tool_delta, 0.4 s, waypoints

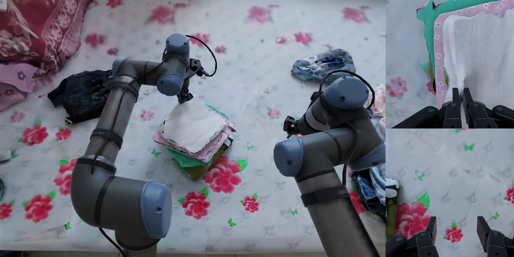R 353 694 335, 8 99 12, 82 0 -57, 50. L -49 809 579, 0 100 0, 67 0 -74, 7. Camera 1062, 0 88 48, 100 0 0

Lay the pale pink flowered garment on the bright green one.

R500500500500500500501 L497483556500500500493
